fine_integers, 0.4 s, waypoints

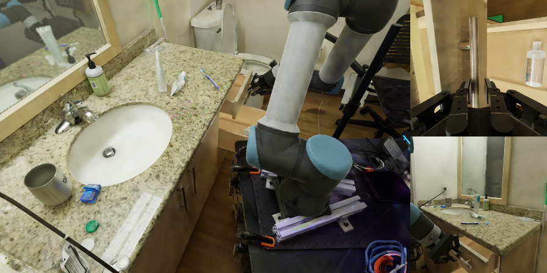R 591 68 -77, 25 57 -78, -30 -72 -63, 20. Camera -353 322 618, 67 -1 -74, -1 -100 0
59130,6808,-7722,-24251,4939,-1834,2027

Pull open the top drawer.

57581,3330,-8222,-25508,5163,-1400,1957
